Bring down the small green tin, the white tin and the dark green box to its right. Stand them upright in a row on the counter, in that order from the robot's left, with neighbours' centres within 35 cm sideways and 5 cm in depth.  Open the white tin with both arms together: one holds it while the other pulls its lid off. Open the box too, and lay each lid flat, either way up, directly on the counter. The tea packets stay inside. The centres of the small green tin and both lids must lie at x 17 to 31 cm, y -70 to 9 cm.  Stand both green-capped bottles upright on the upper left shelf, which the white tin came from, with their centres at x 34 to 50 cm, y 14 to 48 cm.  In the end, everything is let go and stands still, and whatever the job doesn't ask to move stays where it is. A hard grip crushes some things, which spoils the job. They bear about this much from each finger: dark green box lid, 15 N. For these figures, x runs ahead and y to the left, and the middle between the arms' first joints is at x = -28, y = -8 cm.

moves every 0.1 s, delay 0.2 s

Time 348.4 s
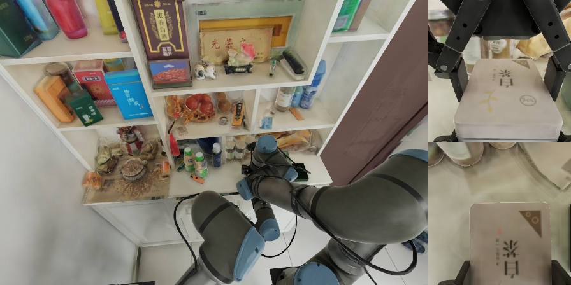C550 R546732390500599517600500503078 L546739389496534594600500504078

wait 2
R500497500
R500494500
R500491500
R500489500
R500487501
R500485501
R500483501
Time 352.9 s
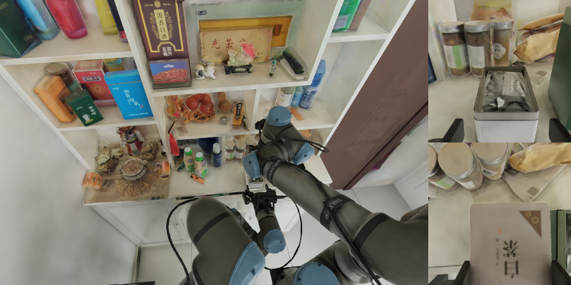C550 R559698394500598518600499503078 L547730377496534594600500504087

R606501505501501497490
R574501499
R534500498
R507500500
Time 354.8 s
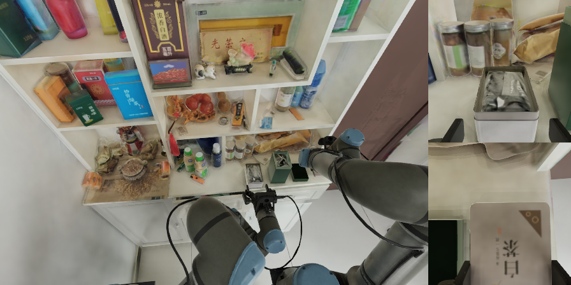C550 R630734399500598518600500502078 L547730377496534594600500504087

L482488503499498501500
L441463507497493503500
L404444507495489504500
L409450502496490503500
L452475499498495501500
L488495499
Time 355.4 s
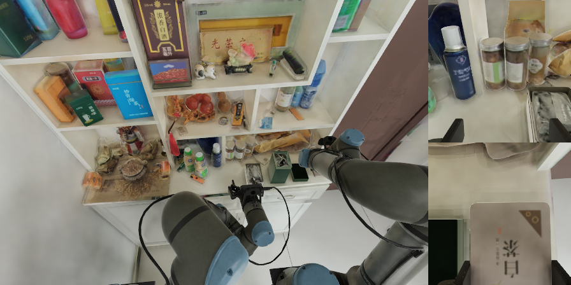C550 R630734398500598517600500502078 L524717378486538592599504513087

L501501500
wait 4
L481489506499497499500
L439463514499491497500
L401442515499486495500
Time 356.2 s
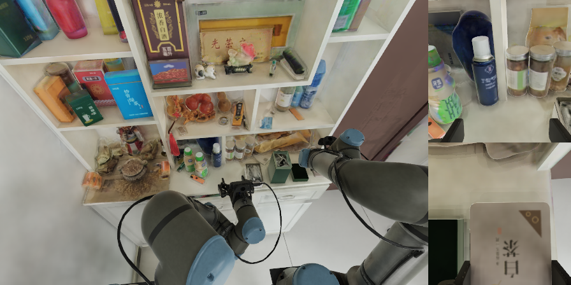C550 R630734398500598517600500502078 L516712378483539591599505516087

L408448508500488496500
L452474501500494498500
L488493500
hold
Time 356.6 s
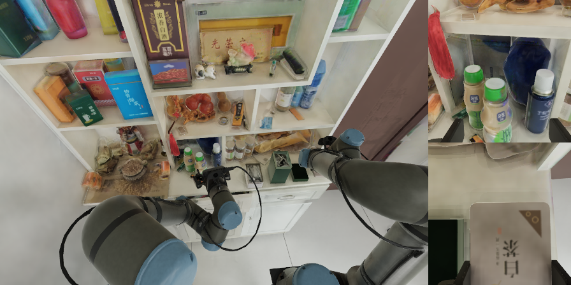C550 R630734398500598517600500502078 L486695381472541587595500530087

hold
hold
L499503503500498500486
L498507507500497500486
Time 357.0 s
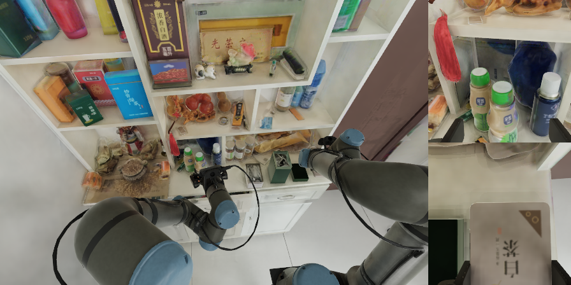C550 R630734398500598517600500502078 L486696381472541587595501530087

L497511510500496500487
L497511510500497500500
L497511510500496500500
L496511510500496500500
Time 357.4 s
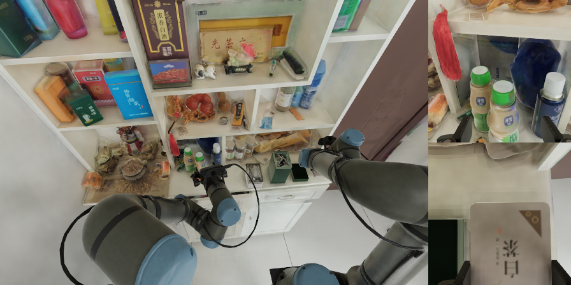C550 R630734398500598517600500502078 L485698384469541586594500534074

L496512511500496500500
L496512510500497500500
L497511510500496500500
L497511510500496500500
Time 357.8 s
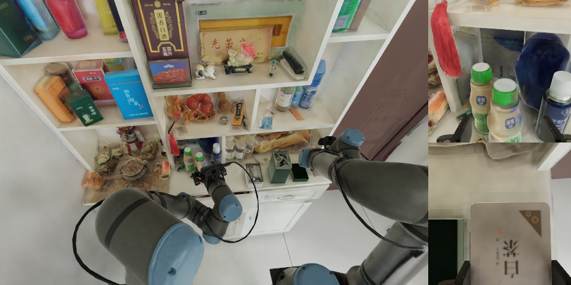C550 R630734398500598517600500502078 L484702387466541585593500537074

L497511511500496500500
L497512511500496500500
L496511510500496500500
L496511510500496500500
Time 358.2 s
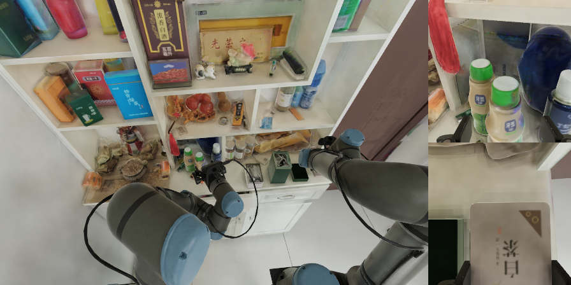C550 R630734398500598517600500502078 L483706391462541583591500542074

L496511511
L496510512500498500500
R500505500 L494509512
R500510500 L494508512
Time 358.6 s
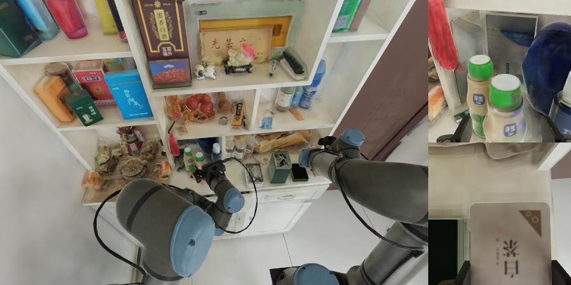C550 R630734398500598517600500502078 L482709395459541581589500545074

R501515500 L494508512
R501517500 L494507512
R500516500 L493507512
R500515500 L493507513
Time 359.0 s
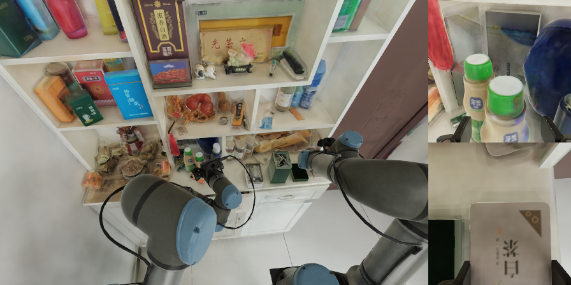C550 R630737399500598518600500502078 L480712399458541581589500546074

R500512500 L495507511
R501510500 L496506510
R501507499 L496505508
R501507499 L496504507
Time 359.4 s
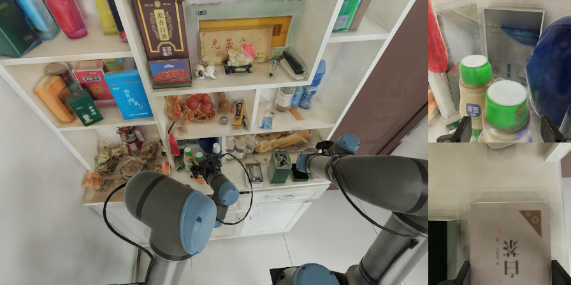C550 R630742399500598518600500502078 L478714403458541581589500546074

R500505499 L497503504
R501503500 L499502502
R501501500500500500514 L500501500500499500460
L500501500500499500460
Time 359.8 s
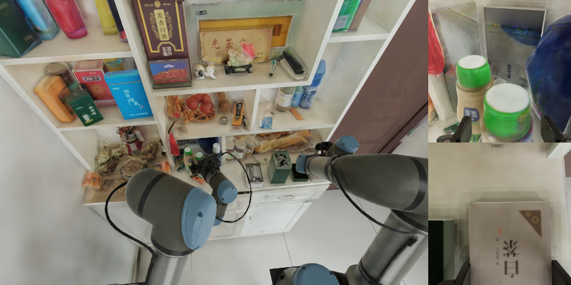C550 R630744398500598518600500502078 L477715406458541581589500546074

L500501500500500501460
L500501500499500501460
R500500500500500500493 L500501500499500500460
R500500500500500500493 L499501500499500500460
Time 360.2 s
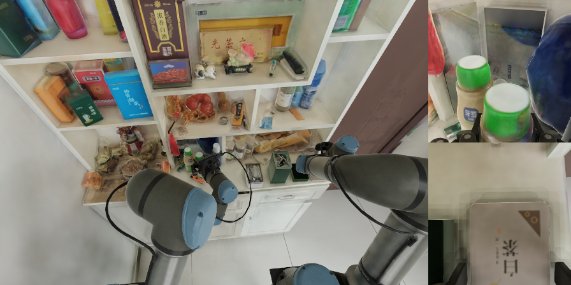C550 R630744398500598518600500502088 L477715406458540581589500546047

R500500500500500500493 L500501500500500500460
hold
hold
hold
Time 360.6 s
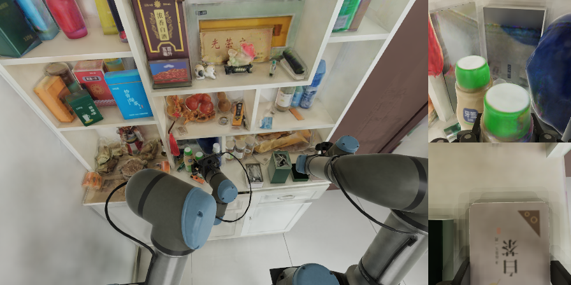C550 R630744398500598518600500502081 L476715406458541581589500546047

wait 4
R500495500 L500496499
R500491500 L500491499
R500486500 L500485499
R500485500 L501483499
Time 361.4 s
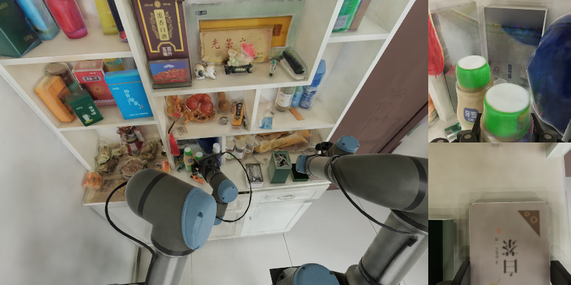C550 R630743398500598517600500502081 L476715406457541581588501547047

R500485500 L503484496
R500485500 L505486493
R500485501500500500507 L507486491
R500485501500500500507 L507487491
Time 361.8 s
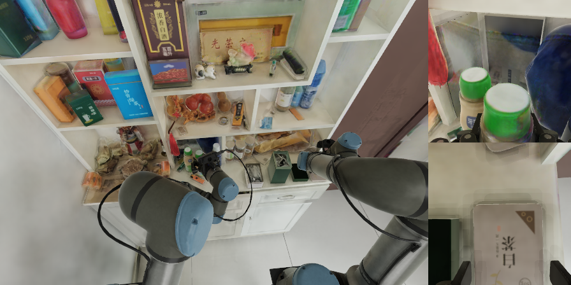C550 R630738398500598517600500502081 L477710404457541581589501546047

R500485500500500500507 L507487491
R500485500 L506488491
R500486500 L506488492
R500488500 L505490492
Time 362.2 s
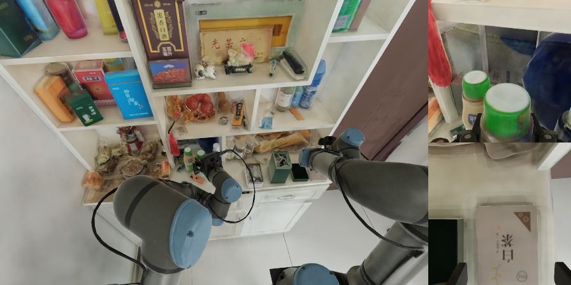C550 R630733398500599517600500502087 L480706402457541581589501546047

R500493500 L503493495
R500496500 L501496498
L500497500
L500497500
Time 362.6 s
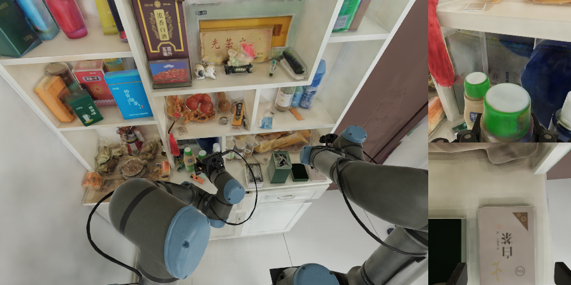C550 R630730398500598517600500502087 L481704399457541581589501546047

L500497500
L500497500
L500498500
hold
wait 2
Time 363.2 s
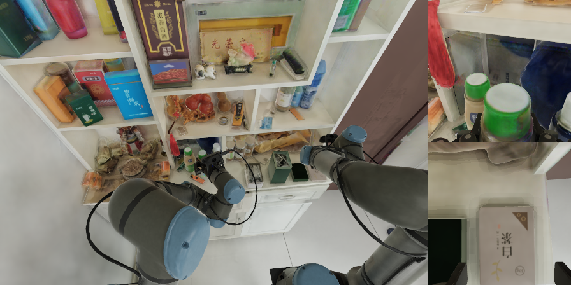C550 R630729398500598517600500502087 L481703399457541581589501547047

hold
L500496501
L501485503500501500490
L501468505499503500490
L501450507499504499490
L499433506499505499490
L496419503499506499490
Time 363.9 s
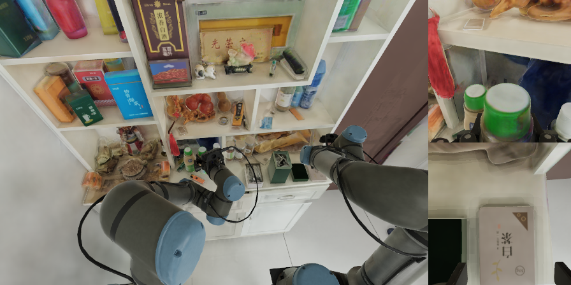C550 R630729398500598517600500502087 L482696400459541581589500545047

L492408496499507500490
L488399488500508500490
L484393478500509501490
L479390466501509501490
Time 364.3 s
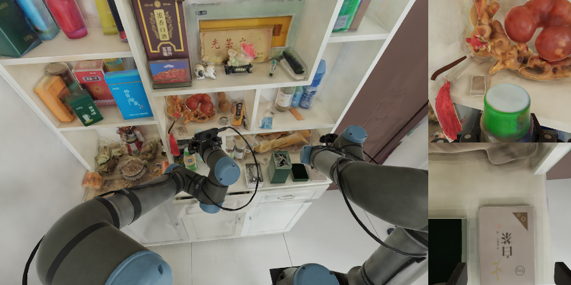C550 R630729398500598517600500502088 L480665400466542584593500537047

L474391454501509501490
L471395443502510501490
L469402433502510502490
L469413425502510502490
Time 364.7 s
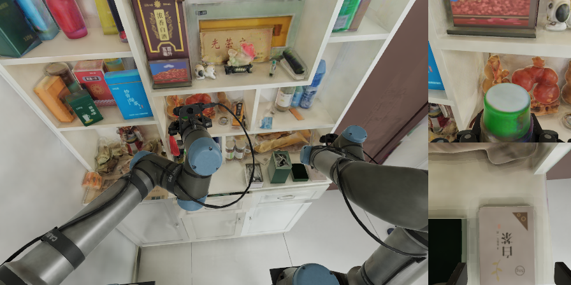C550 R630729398500598517600500502088 L472625387476541588596501526047

L469425421502509502490
L471437420503508502490
L474450423503507502490
L478462430503506502490
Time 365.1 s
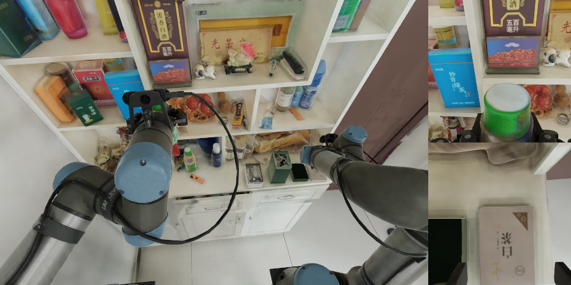C550 R630729398500598517600500502088 L461593359486538591599503514047

L482473441502505502490
L487482455502504502490
L492490472501503501490
L497496489
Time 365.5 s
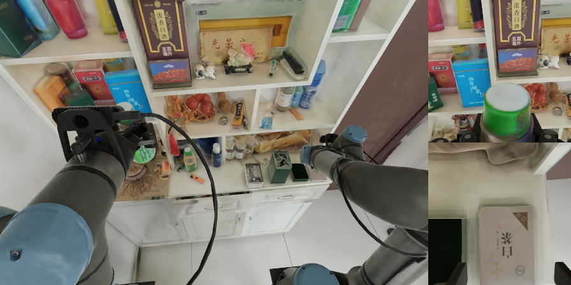C550 R630729398500598517600500502088 L454579334491534594600505507047

hold
hold
hold
hold
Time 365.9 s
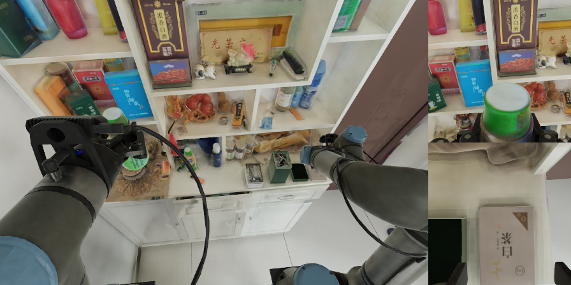C550 R630729398500598517600500502088 L452577329493534594600505505047

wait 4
L500497505499499500490
L498486520499498500490
L494471544498495500490
L485459568498493500490
L473453589497491499490
L455452603497491498490
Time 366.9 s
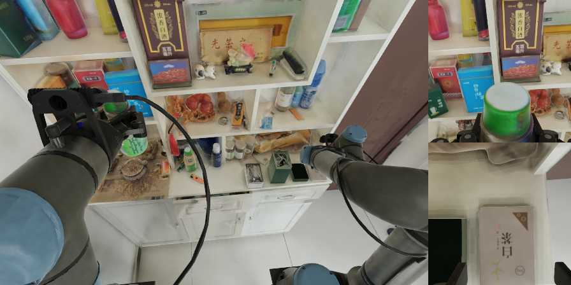C550 R630729398500598517600500502088 L450568343488536593599505510047

L436454612497490497490
L415460611497490497490
L400468603498490497490
L392477587499491498490
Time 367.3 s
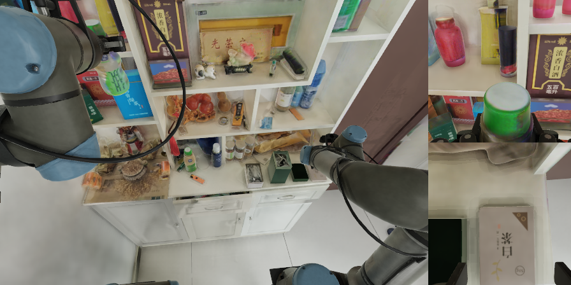C550 R630729398500598517600500502088 L432553377480539590598503521047

L396486569500492498490
L412492547500493498490
L443496527500496499490
L475499511
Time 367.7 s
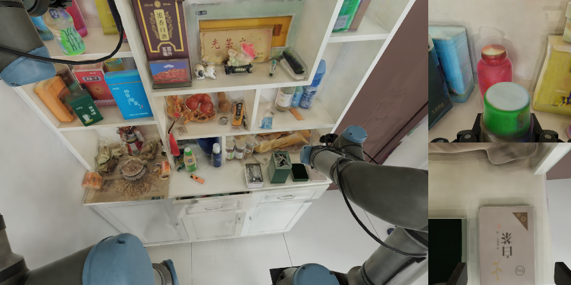C550 R630729398500598517600500502088 L389544409470541586594500533047

L495500503
hold
hold
hold
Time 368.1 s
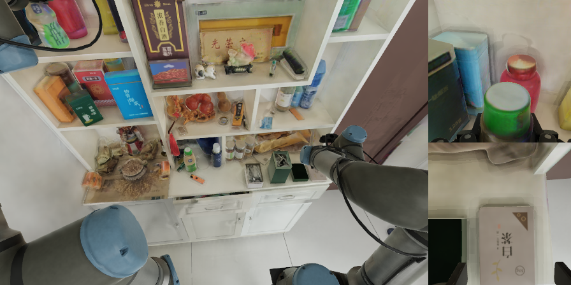C550 R630729398500598517600500502088 L383544411469541586594500534047

L499501505
L497503509
L495504513
L495504514
L495504515
L495504515
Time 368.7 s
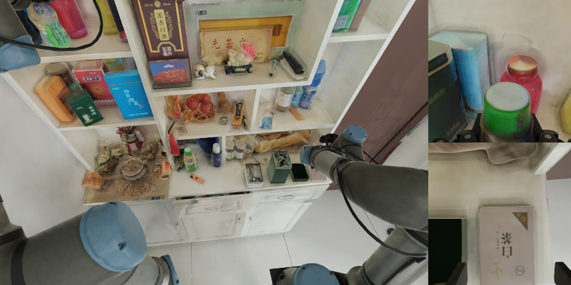C550 R630729398500598517600500502088 L382545414469541586594500534047

L495506512
L496508510
L498508505
L499508503
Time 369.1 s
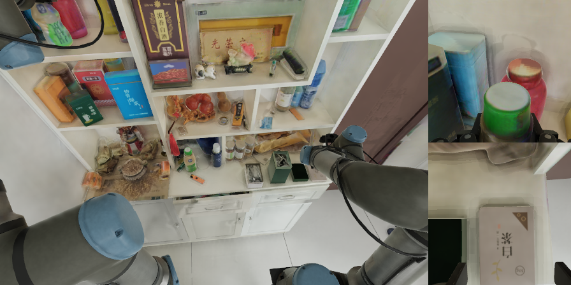C550 R630729398500598517600500502088 L380546419469541586594500534047

L500507500
L501505499
L501502499
hold
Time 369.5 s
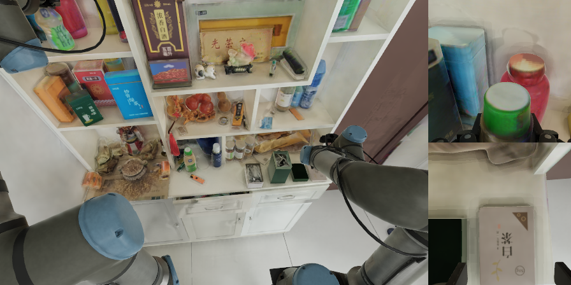C550 R630729398500598517600500502088 L379550421469541586594500534047

L500500499500500500530
L500500499500500500530
L500500499500500500530
L500500499500500500524
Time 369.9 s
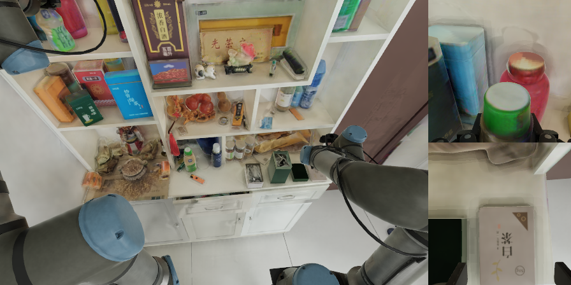C550 R630729398500598517600500502088 L380550421469541586594500534050

L500500499500500500511
hold
hold
hold
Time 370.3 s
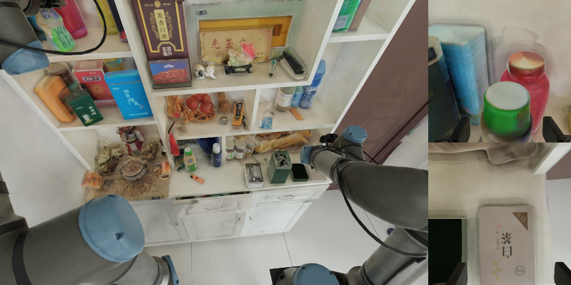C550 R630729398500598517600500502088 L380550420469541586594500534077

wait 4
L502499496500500500510
L504498491500500500510
L505497487500500500510
L504497486
L504498486
L504498487
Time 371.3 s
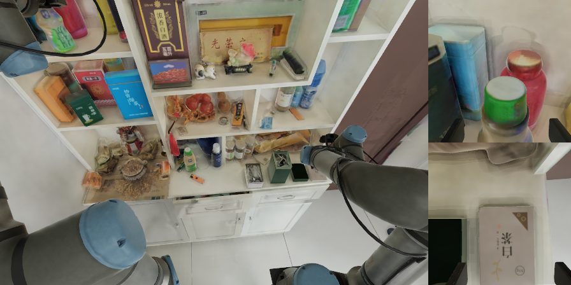C550 R630729398500598517600500502088 L381549417469541586594500534087

L503499492
L503498493
L503498493
L503497491
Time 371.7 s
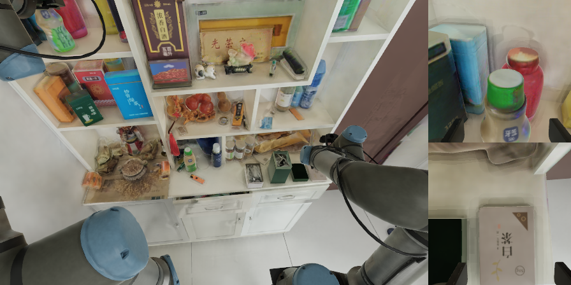C550 R630729398500598517600500502088 L382548413469541586594500534087

L503496490
L503494489
L504491490
L503489491
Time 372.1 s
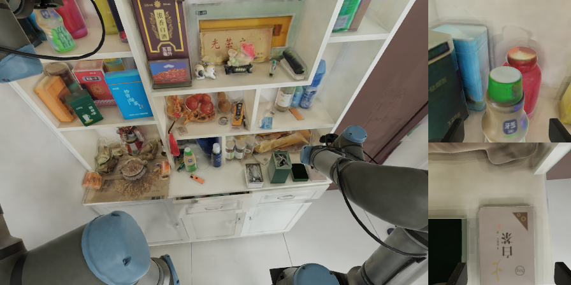C550 R630729398500598517600500502088 L384547409469541586594500534087

L503488492
L502490493
L502494496
L501497498
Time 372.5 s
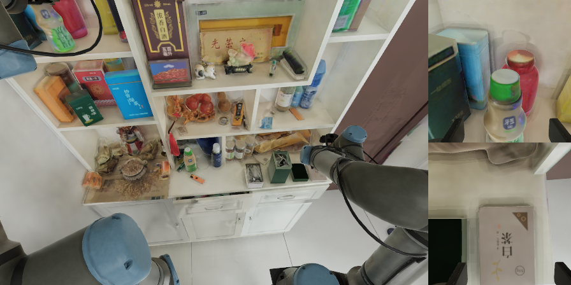C550 R630729398500598517600500502088 L385543407469541586594500534087

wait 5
L500502500
L499510498501498499500
L498521496501496499500
L497532492502494499500
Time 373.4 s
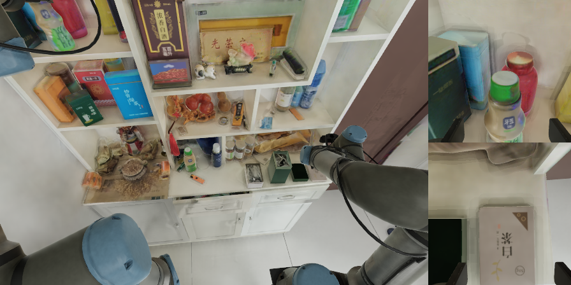C550 R630729398500598517600500502088 L385543406469541586594500534087

L498540489502493499500
L498548484503492499500
L500552481504491499500
L500554478504491499500
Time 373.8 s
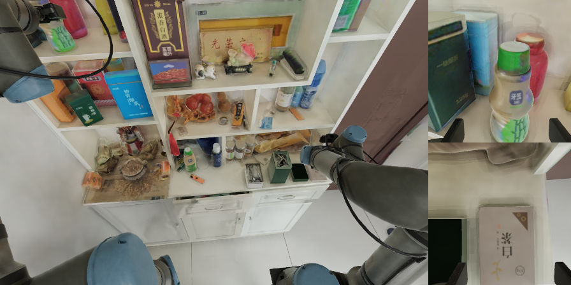C550 R630729398500598517600500502088 L384557402462539584591498542087

L502552478504492499500
L502547479503493499500
L502538482503495499500
L501524488502497499500
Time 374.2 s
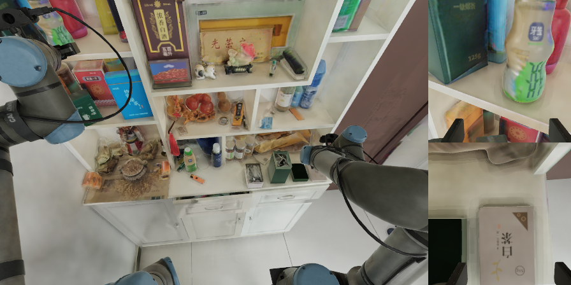C550 R630729398500598517600500502088 L384574395454535582586495551087

L500511495
L500503499
hold
hold
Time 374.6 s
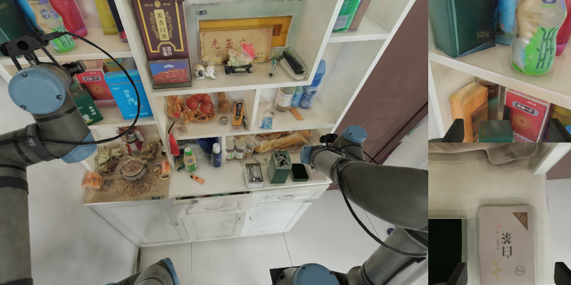C550 R630729398500598517600500502088 L385582391452534581584493553087

hold
L495527508497498499500
L487585521491493498500
L484636526485489498500
L491600516489492499500
L497566505492495499500
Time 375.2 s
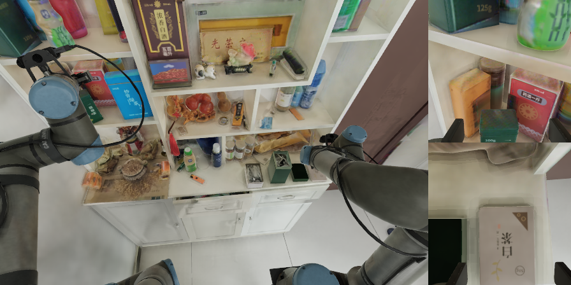C550 R630729398500598517600500502088 L382600395448540576581495558087

L499525501497498500500
L499520501
hold
L500502501
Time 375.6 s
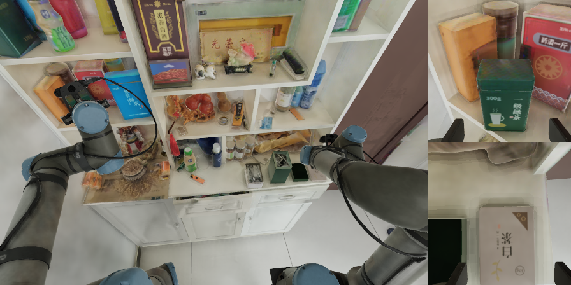C550 R630729398500598517600500502088 L381624398443547568577500564087

hold
hold
hold
hold
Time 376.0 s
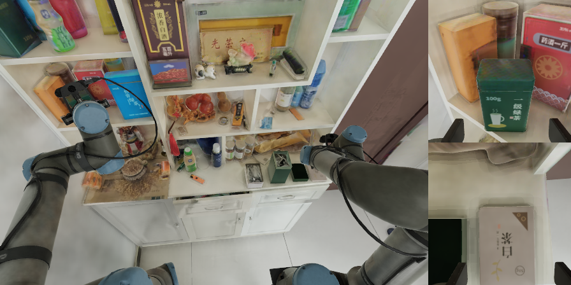C550 R630729398500598517600500502088 L381624398444547568577500564087

L498503503
L495505506
L493508509500501500500
L492508509
L492508509
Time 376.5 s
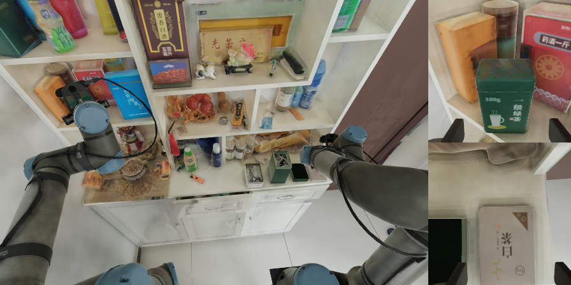C550 R630729398500598517600500502088 L379626400444547568577501564087

L493509509500501499500
L493509510
L492508510500502500500
L492507510
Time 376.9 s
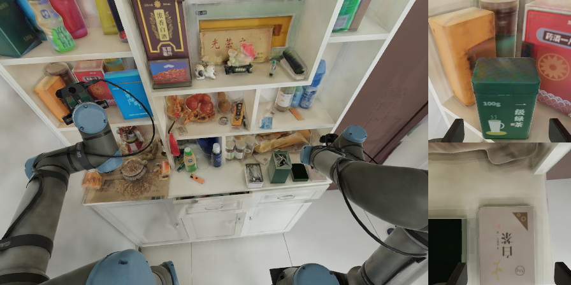C550 R630729398500598517600500502088 L377629403445547569578500563087

L492506510
L493507510
L492506510
L492506510
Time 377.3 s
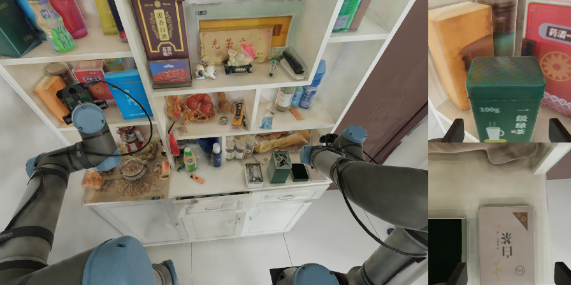C550 R630729398500598517600500502088 L374632407445547569579501562087

L492506511
L492506511
L492505510
L493504509
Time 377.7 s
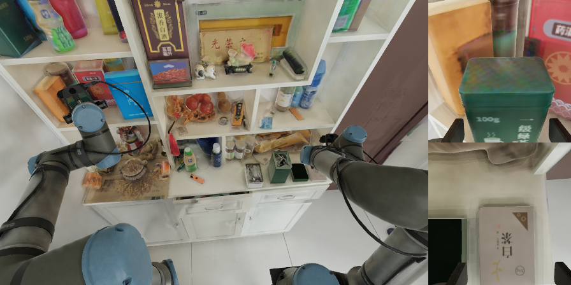C550 R630729398500598517600500502088 L371635410446547569579501562087

L494504508
L495503507
L495503506
L497501504
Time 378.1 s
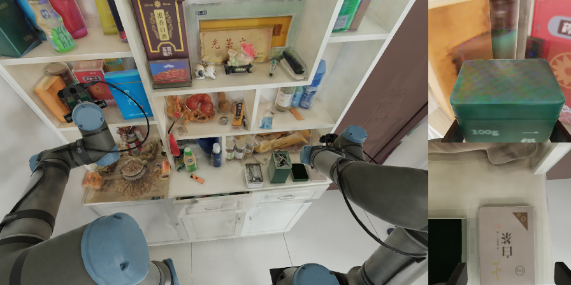C550 R630729398500598517600500502088 L369637413446547569579501562087

L499500502
L500499500501500500466
L500499500500500500466
L500500500500500500466
